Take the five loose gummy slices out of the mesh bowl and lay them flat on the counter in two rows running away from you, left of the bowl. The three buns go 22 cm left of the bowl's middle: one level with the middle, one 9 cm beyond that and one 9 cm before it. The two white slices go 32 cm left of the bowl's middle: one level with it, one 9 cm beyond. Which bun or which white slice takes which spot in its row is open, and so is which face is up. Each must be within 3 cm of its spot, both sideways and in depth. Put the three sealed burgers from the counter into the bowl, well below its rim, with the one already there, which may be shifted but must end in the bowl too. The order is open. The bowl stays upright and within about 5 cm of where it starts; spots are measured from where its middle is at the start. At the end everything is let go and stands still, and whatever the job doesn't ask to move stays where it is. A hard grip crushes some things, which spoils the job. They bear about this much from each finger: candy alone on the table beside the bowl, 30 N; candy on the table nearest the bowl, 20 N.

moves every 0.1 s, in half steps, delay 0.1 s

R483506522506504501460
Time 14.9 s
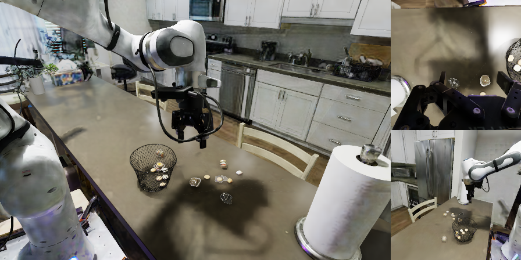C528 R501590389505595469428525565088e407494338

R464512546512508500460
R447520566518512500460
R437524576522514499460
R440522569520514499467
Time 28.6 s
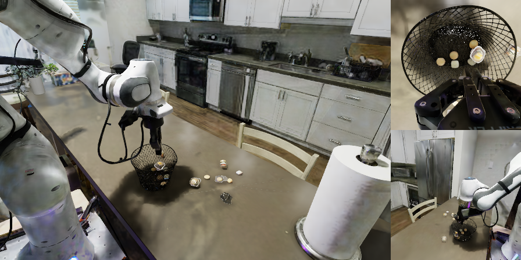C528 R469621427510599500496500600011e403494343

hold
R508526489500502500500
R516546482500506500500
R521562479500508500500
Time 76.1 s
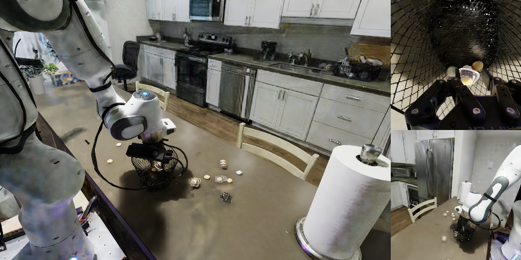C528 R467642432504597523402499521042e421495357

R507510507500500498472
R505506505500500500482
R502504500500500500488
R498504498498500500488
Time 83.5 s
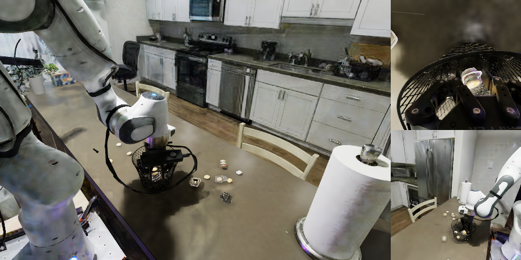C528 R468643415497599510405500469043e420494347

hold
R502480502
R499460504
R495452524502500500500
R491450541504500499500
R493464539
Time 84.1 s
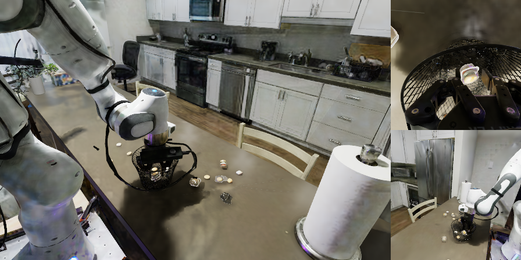C528 R467638416496599511405499469043e418494343

R490484543504500501500
R488500543
R486508545504500503500
R490512545
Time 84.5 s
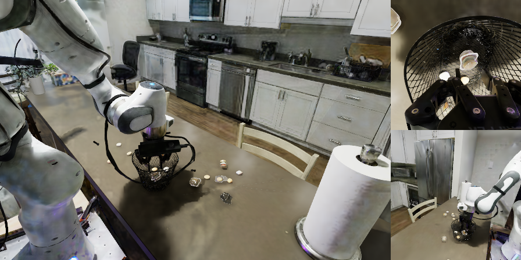C528 R465635421496599513405500469043e416493341

R497514536
R503516535502500498489
R506518533502500498489
R505518535502500498492
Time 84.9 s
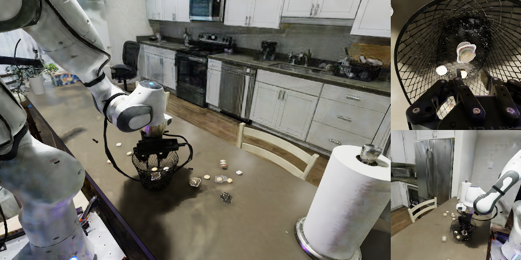C528 R462635424494599515405499470035e417493343

R505518535
R505520535
R506518531503496496500
R508518527
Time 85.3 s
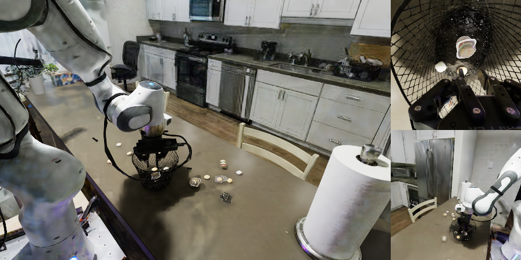C528 R461636427493599515404498470031e418494345

R509516521
R512514518
R512512518
R512510518
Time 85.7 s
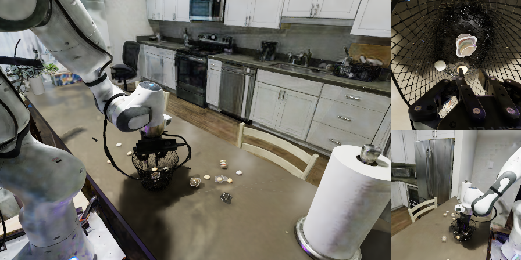C528 R461636428494599516405498470031e419494346

R510510513
R509510509
R508506503
R504502501
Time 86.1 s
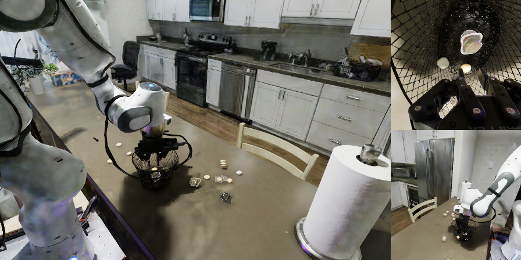C528 R462638430495599516405500469031e420494349

hold
R498496500
R498496500
R496496497
R498496498
R498496498
R498496498
R498496498
R496496497
R496498497
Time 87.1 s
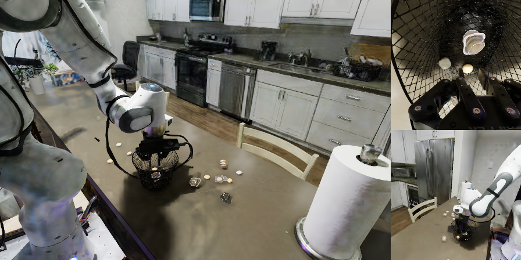C528 R463638430495599516405500469031e420494350

R496498497
R497500496
R497500496
R497502496
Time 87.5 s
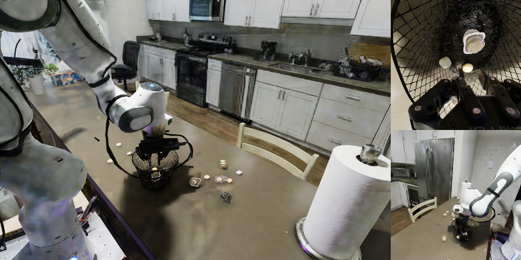C528 R463637430495599516405500469031e420494349

hold
hold
hold
hold
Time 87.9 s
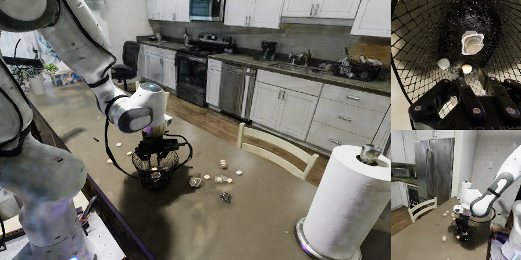C528 R462638429495599516405500469031e420494349

hold
R500504502
R499510504
R499514506
R501520508
R503526508
R505528509
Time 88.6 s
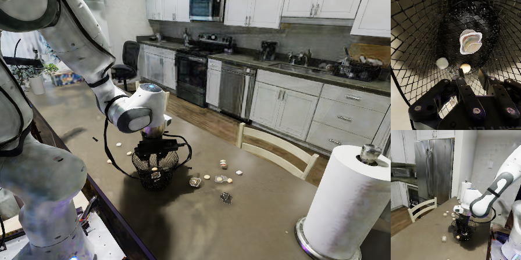C528 R462638430494598517405499469031e420494350

R509532509
R509532511
R511530511
R513530512
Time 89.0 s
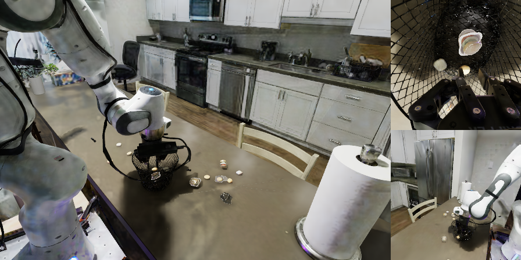C528 R461641430494598517405499469031e421494353

R513530512
R515528512
R515524512
R515520512
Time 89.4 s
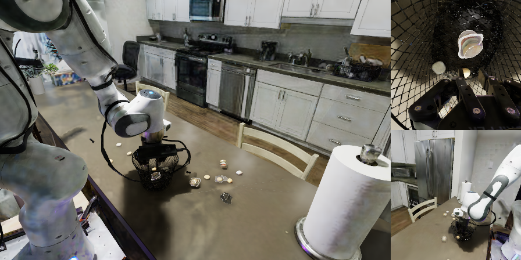C528 R461643430494598517405499469031e421495355

R515518512
R513514512
R513514510
R513512510
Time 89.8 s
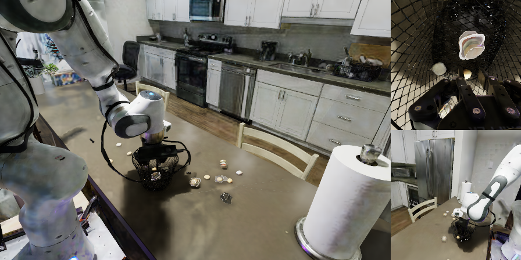C528 R461644430494598517405499469031e422495357

R513512510
R511512510
R507510507
R504506503500500500480
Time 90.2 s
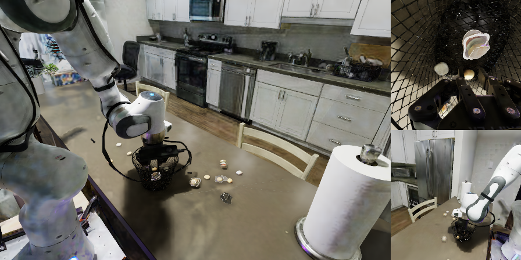C528 R462645431495599516405500469031e422495359

R502502500500500500480
R500500498500500500483
R497500496500500502491
R497500496500500502492
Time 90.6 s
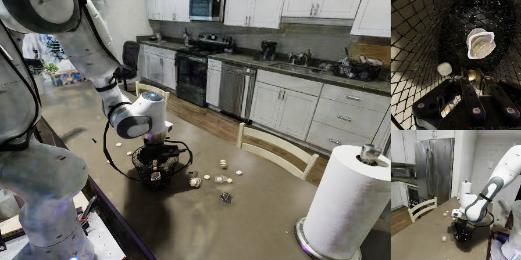C528 R463646432495599516405500469019e423496360

R497500496500500502492
R497500496500500502493
R495500495
R495500495
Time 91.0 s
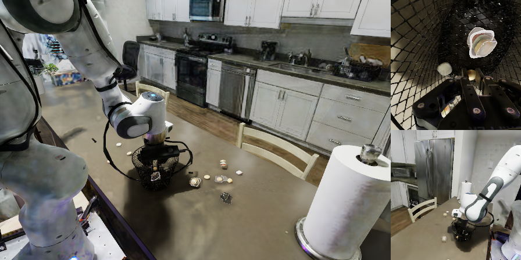C528 R463646432495598517405500469019e423496360

R495500495
R495500495
R495500495
R495500495
R495500495
R495500495
R497500496
R496500497
R496500497
R496500497
R497466494
R497430490
R501386494
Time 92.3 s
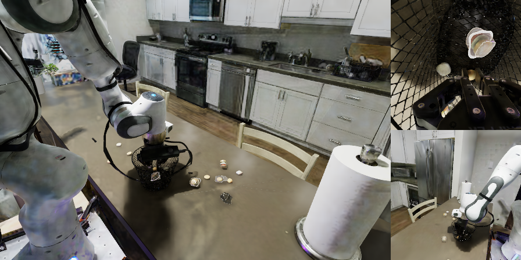C528 R462645431493599515405499468019e422495358

R504350503503506496490
R497334524505518495490
R490334543505528493490
R482366562503530492490
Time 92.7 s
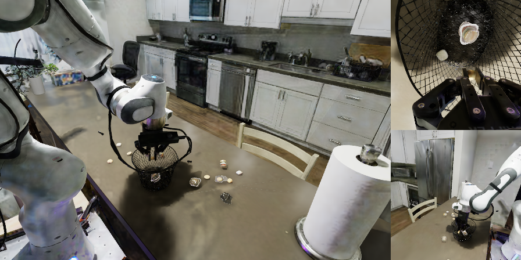C528 R460626433492598516404496471019e417494343

R480402572501530492490
R484432577499528492490
R485466585497528494490
R486486593497528494490
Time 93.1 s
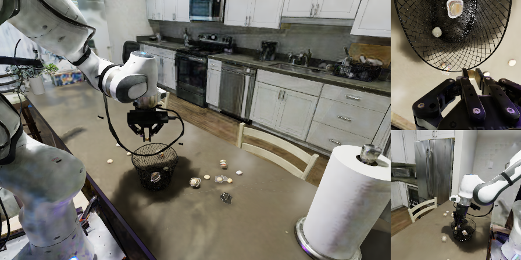C528 R454614442494598518402497481019e412494337

R485502599495528493490
R484520603497528494490
R486534607499528494490
R488544607501528494490
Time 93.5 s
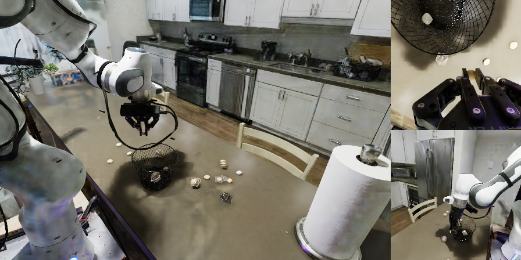C528 R449614452496599517400497493019e413494344

R488556603501528494490
R489564599501528494490
R489568595503528494490
R490576588503528494490
